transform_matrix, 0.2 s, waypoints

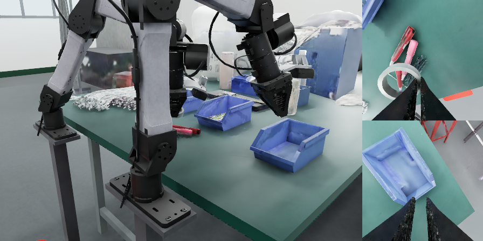R 340 -350 147, 27 -31 -91, -57 -81 11, 21. L 256 -51 88, 11 11 -99, -60 -79 -15, 8. Camera -289 -683 357, 63 70 -33, 74 -67 0
right matrix: 0.775 -0.571 0.270 0.340 -0.490 -0.813 -0.313 -0.350 0.398 0.111 -0.911 0.147; gripper: 0.021
left matrix: 0.795 -0.596 0.113 0.256 -0.606 -0.788 0.109 -0.051 0.024 -0.155 -0.988 0.088; gripper: 0.008

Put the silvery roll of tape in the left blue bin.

right matrix: 0.781 -0.563 0.269 0.339 -0.485 -0.819 -0.306 -0.351 0.393 0.109 -0.913 0.147; gripper: 0.022
left matrix: 0.837 -0.526 0.152 0.303 -0.534 -0.845 0.019 -0.017 0.118 -0.097 -0.988 0.112; gripper: 0.003
